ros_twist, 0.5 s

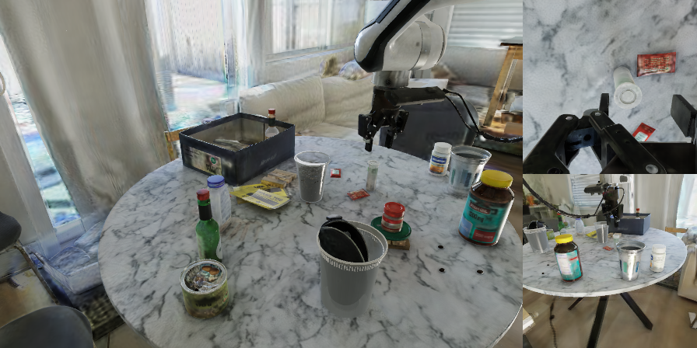R 608 -261 142, 3 1 -100, 31 95 2, 63. Camera 122 503 499, 72 -53 -45, -61 -79 -3

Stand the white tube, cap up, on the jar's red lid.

twist: {linear: {x: -0.002, y: -0.002, z: -0.015}, angular: {x: -0.03, y: -0.01, z: 0.00}}
gripper: {position: 0.062}
